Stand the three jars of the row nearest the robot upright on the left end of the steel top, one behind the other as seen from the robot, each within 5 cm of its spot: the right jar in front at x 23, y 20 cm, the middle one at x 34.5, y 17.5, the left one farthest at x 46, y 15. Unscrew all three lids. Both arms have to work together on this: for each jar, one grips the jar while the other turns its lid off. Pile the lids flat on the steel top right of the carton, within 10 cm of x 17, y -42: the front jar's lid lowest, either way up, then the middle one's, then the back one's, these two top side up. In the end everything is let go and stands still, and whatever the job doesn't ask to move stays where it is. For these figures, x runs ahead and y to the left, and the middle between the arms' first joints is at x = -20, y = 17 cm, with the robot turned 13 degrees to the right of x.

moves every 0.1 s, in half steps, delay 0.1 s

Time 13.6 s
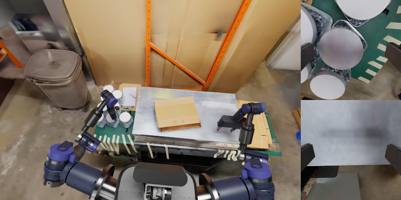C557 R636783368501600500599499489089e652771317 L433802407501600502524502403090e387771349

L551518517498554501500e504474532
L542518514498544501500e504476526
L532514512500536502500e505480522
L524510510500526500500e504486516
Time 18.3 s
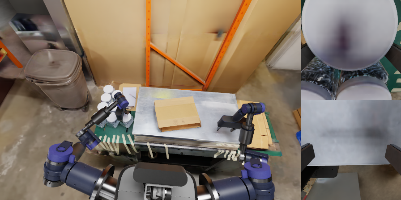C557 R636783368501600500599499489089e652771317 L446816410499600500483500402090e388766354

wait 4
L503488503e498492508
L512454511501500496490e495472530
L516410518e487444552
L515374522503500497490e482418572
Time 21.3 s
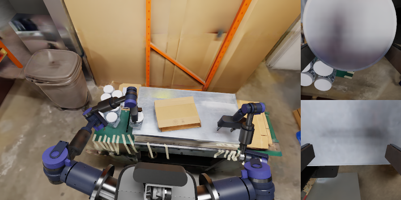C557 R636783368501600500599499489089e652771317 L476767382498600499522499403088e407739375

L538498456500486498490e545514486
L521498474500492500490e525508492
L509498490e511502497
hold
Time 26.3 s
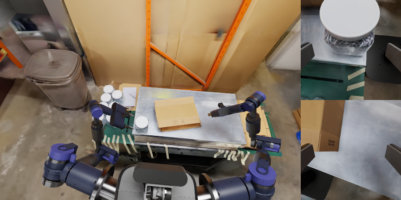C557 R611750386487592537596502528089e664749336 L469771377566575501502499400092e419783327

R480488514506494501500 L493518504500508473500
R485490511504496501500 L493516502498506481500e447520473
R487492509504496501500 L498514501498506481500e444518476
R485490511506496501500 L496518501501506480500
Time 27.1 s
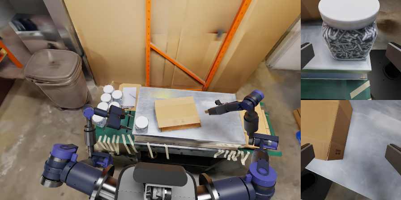C557 R605746390484589541594502534089e661748339 L470776378585552494493500400092e408789316

R488494507e480506507 L498512500498502491500
R488496505 L500510500498500491500
R490496506502498500500 L502508500500500492500
R492494508 L502508499500502492500e481504487
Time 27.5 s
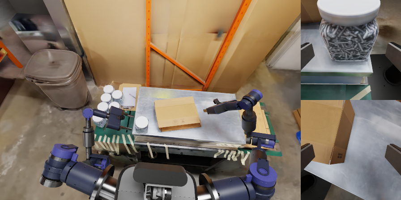C557 R602745391483589543593501536089e658748340 L469778378588547493492500400092e404790312

R492496506502498500500 L502508500499502494500e476504490
R493496504 L500508500499500496500
R493496504502498500500 L500506500499500494500
R495498503e485508502 L500504498
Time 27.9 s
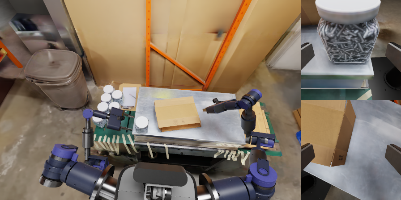C557 R601744393482588544593500537089e657748341 L470780378590543492492500400092e402790310

R495498503e485510501 L502504500
R495498503502498500500 L502504500501502496500e481502495
R495498503 L502504500e479502493
R495498503 L500506500499500496500
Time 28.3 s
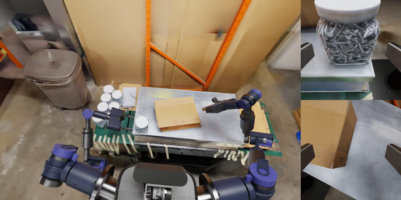C557 R600743393482588545593500538089e655748342 L471780378591540492491500400092e401791309

R495498503 L502504500
R498498501 L502504500
R497498503502498500500e487508501 L502502499501500496500
R495498503e485510501 L502504499e487502495
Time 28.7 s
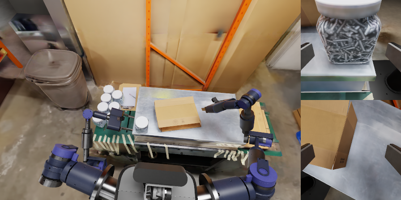C557 R599743394481587546592500539089e654749342 L471781378592538492491500400092e399791308

R495498503 L502504500499502498500e484500498
R497498503 L500504500499502498500
R496498501 L500504500501500496500
R496500501502498500500
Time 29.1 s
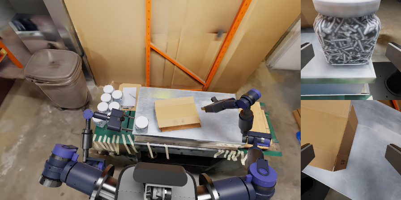C557 R598743395481587546592500539089e653749342 L471782378593536491490500400092e398791307

R495498503 L502504500501500496500
hold
Le491500502
Le491500504
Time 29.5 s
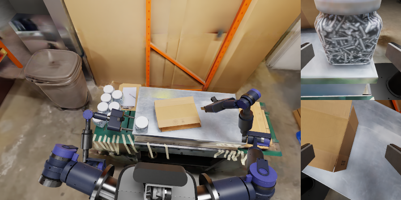C557 R598742395480587546592500540089e652749343 L472782378594534491491500400092e398791306

hold
hold
hold
R489506501e493504502
R457516506495502503500e469508509
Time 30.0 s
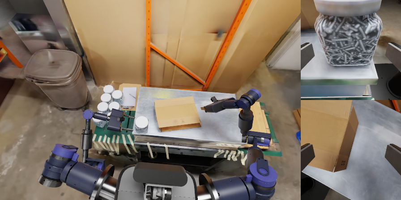C557 R597743395480587546592500540089e649750343 L472782378594534491491500400092e398791306

R413530512492504506500e436514519
R370540511492504506500e406518524
R337548503491506504500e378518526
R308548492491506502500e358514523
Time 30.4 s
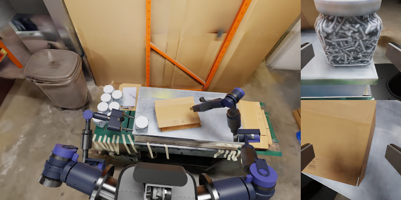C557 R572751397479589541594506534089e632753347 L472782378594534491491500400092e398791306

R290546475496504501500e346508516
R284540457500502498500e341502502
R285532443507502496500e337494491
R296520431513502497500e344488480
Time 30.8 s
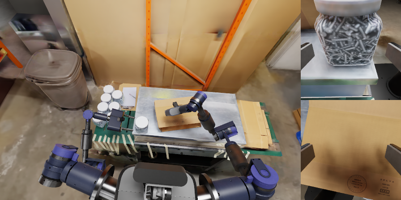C557 R528760389482589542595505530089e602753348 L472782378594534491491500400092e398791306

R315512422515500498500e359484471
R340504422517498498500e376482468
R371496429518498500500e401482467
R407494444516500502500e429486472
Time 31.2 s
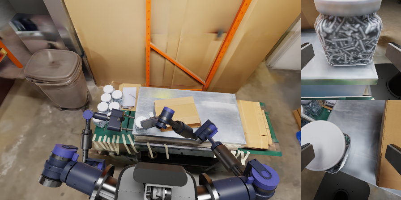C557 R494761374482583553595501530089e577751343 L472782378594534491491500400092e398791306

R447496466510500500500e457490481
R481498487e483496494
R497498497
hold
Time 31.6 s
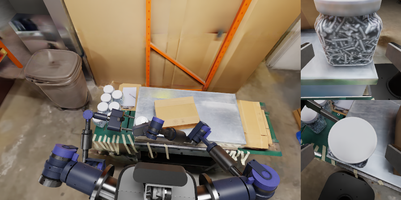C557 R488761369482581556595500530089e569749340 L472782378594534491491500400092e398791306

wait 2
R502510500 L508508500
R504518501 L515516499
R504514501 L510512500
R502514499e498528475 L510506500
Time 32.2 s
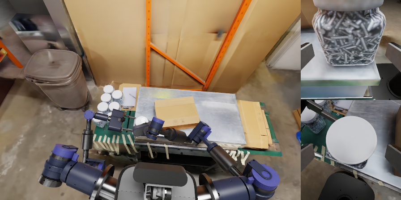C557 R488763370482581556595500530089e570751339 L473784378594534491491500400092e398791306

R504518501e499532471 L515506499
R502516499 L513504499
R500514498 L511502499e488500497
R500514500 L511502499e484500496
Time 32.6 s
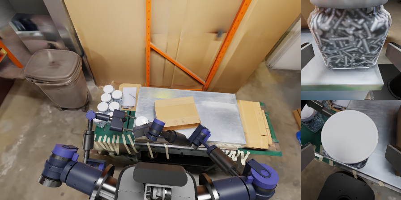C557 R489766370482581556595500530089e571755335 L476785378594534491490501400092e399791305

R502514500 L509504498
R502508500e498516483 L506502499
R500508500e497516481 L502500500500498500460
R499510498 L500500500500498500460
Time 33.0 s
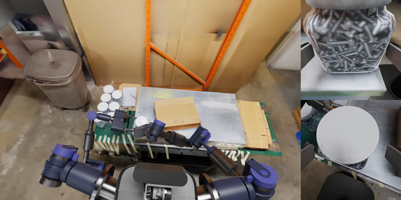C557 R489768370483580557596500530089e571757334 L477785378594534492491501400090e398791305

R500510500 L500502500500500502460
R500510502 L500500500500500502460e487498503
R500510500 L500500500498500500460e485500502
R500506500
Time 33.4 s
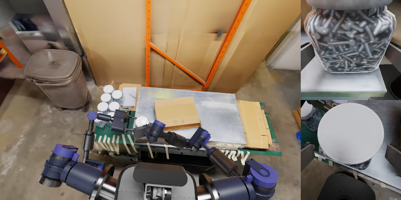C557 R489770370482581557595500530089e571758332 L477785378594534492491501400090e397791305

R499502504
R499502506
R499504504e498506491
R499504504e497508489
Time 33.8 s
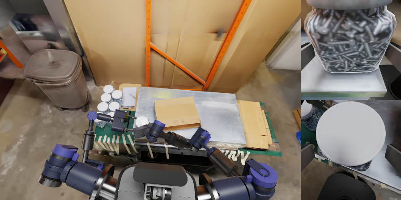C557 R489771371483580557595500530089e572759332 L477785378594534492491501400090e397791305

R499504504
R499502504
R497500503
R497500503
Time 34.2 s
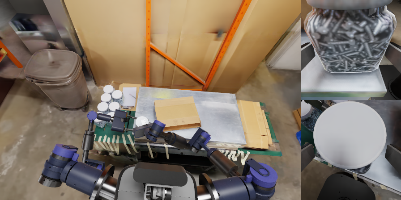C557 R488771371483581557595500530089e572760331 L477785378594534492491501400090e397791305

R499500506
R499500504
R499500504
R499500506
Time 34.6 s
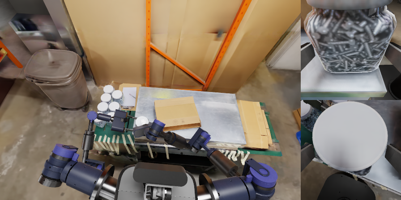C557 R488772372483581557596500530089e571760331 L478785378594534492491500400090e396791305

R497500505 Le489500501
R497498503 Le489500501
R500498502
R500500502500498500460
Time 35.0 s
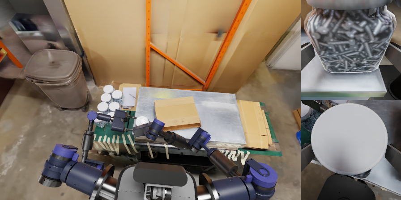C557 R488772373483581557596500529089e571759331 L478785378594534492491500400090e395791305

R500500502500498500460
R500500500500500500460
R498500500500500500460
R500500500500500500460
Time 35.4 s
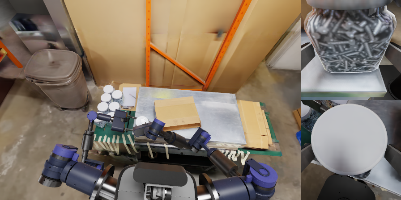C557 R488772373483581556596500530088e573760332 L477785378594534492491500400090e395791305

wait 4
R502500500500482500490
R503498503500466500490
R505500505500462500490
R507500506500462500490
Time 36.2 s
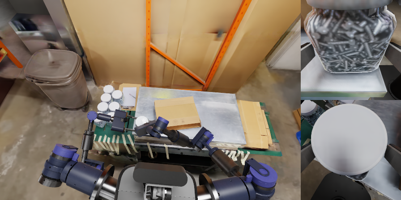C557 R489772374473581552588500547088e579761334 L477785379594534492492500400090e395791305

R507500506500460500490
R507500506500462500490
R507500506500462500490e539512501
R507500506500462500490e533514498
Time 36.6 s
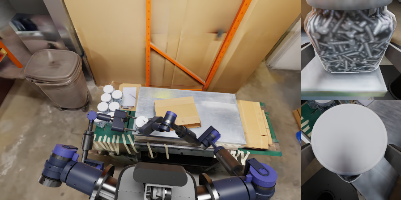C557 R490772374459581541570499572088e589763337 L477785379594534492491500400090e395791305

R504500507500464502490
R504500507500464502490
R504500507500462500490
R505500505498462500490
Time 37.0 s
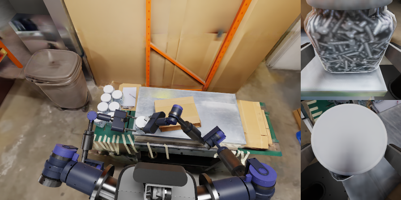C557 R490772375448581528546499589088e596764338 L477785379594534492491501400090e395791305

R504498507498464500490e509498504
R502500507500464500490e501498502
R501500506500462502490
R501500506498464500490
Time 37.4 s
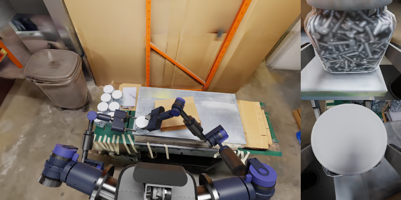C557 R491772377442581512518499598088e598762341 L477785379594534492491501400090e395791305

R501498504498480500490
R501498504500482500490e487496501
R501500504500474500490e484494500
R500498502498478501490
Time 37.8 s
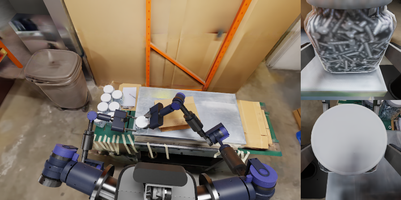C557 R491772377441581500499499600088e598759343 L477785379594534492491501400090e395791305

R500498502498480500490
R499500504498478500490
R499500504500478500490e478488505
R501500502500486500490e476496496
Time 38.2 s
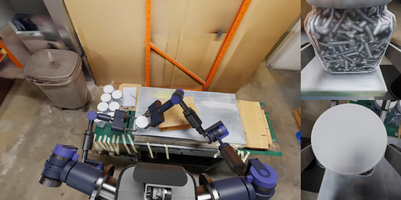C557 R491772378442581490482499598088e596757345 L477785379594534492491501400090e395791305

R498496500
R498494500
R500492500
R500490500
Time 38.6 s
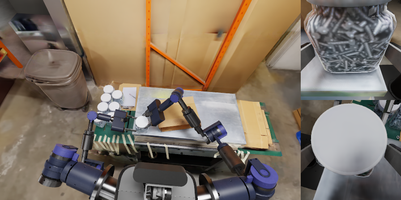C557 R491771378443581489480499598088e593756344 L477785379594534492491500400090e395791305

R500494500e483502492
Re486504490
hold
hold
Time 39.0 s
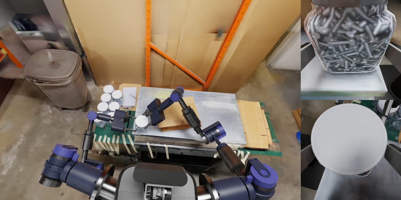C557 R491769378442581489480499598088e591756344 L477785379594534492491500400090e395791305

hold
R500494500
R500488500
R500484498 L500500500500500500514
R500482498
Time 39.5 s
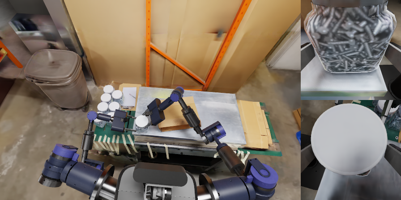C557 R490768379442581489481500598088e590756344 L477785379594534492492500400091e395791305

R502482500e479496495 L492494500
R502480500e475496494 L484488500
R502478499 L483486502
R504478501 L485484502
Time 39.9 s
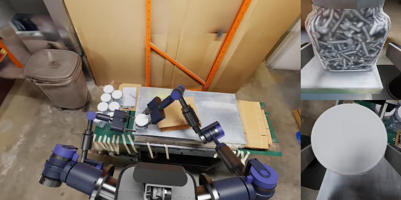C557 R491764378442581489481500598088e588754344 L475784378594534491491499400092e394791306

R506476501 L487482503
R506476499 L489480501
R504488501e484498496 L494486501
Re482502489 L498492501
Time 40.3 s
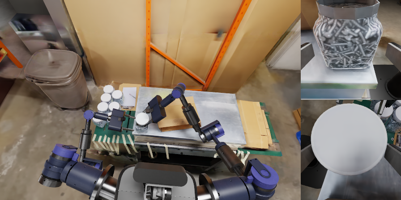C557 R492758379442581489481499598088e587753345 L473781378594534491491499400092e392791307

L498496501
L498496501
L498494500
L498494500
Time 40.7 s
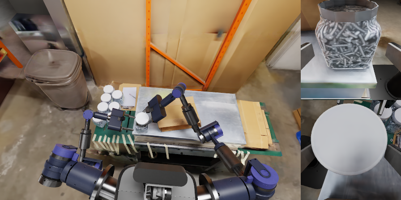C557 R491758379442581489481499598088e585753344 L473780378594534491491499400092e392791307

L498496500
Re487502493 L500496502
Re486502490 L500494502
L498494500
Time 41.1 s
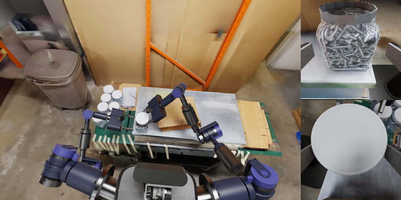C557 R492759379442581489481499598088e584753343 L472779378594534491491499400092e392791308

hold
hold
hold
hold
hold
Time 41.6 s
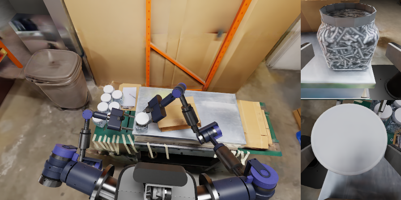C557 R492759379442581489481499598088e584753343 L472779378594534491491499400092e392790308

hold
hold
R515500506498502501490e510504500
R555502526495510505490e541516502
R612504548492522508490e584530502
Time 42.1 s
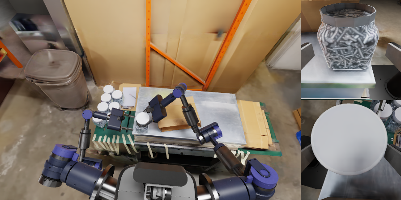C557 R496759381441580490484500599088e590755343 L472779378594534491491499400092e392790308

R666508561489530510490e623542495
R711510562490536508490e652544484
R745508550492542506490e674542469
R763502528497542503490e687532451
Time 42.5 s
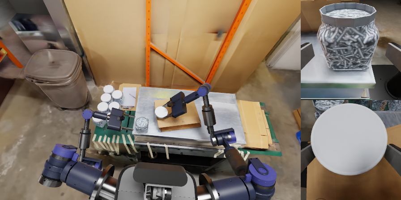C557 R538760393434575501510507599088e617762339 L472779378594534491491499400092e392790308

R761496502501540496490e688516439
R744488480502536490490e678498430
R715480464505530487490e660484428
R673476456506522485490e632476433
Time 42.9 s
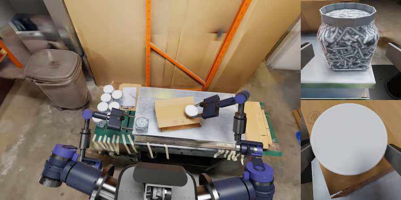C557 R589757390440578519535504593088e651764327 L472779378594534491491499400092e392790308

R625480461505516487490e597474448
R570488474504510491490e558484467
R527496490e522492487
R504500499
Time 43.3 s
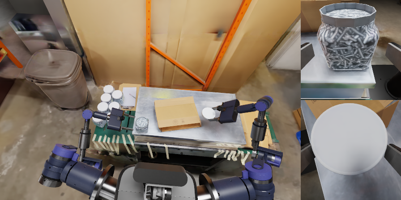C557 R606754385447581525542499591088e667761319 L472779378594534491491499400092e392790308

hold
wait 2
R508508502500500502490e505504489
R525536506497504505490e518512459
R552568513496510507490e536520422
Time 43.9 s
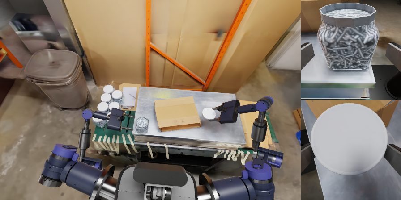C557 R608757385446580525543501590088e670762313 L472779378594534491491499400092e392790308

R581594514497516505490e547518394
R607612508497520503490e553510375
R620614499499520498490e553498375
R626606492499518494490e549486386
